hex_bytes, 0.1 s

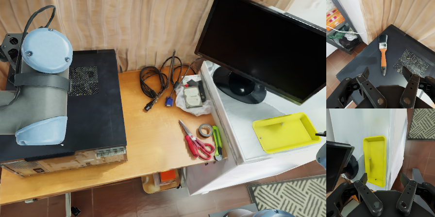R 575 626 246, -11 88 47, 22 48 -85, 87. L -287 555 364, -42 85 31, 60 0 80, 88. Camera 851, 10 86 50, 99 -11 0

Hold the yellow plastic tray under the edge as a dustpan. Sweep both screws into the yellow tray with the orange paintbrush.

7FA80480380080080000C8037FE804800800800000
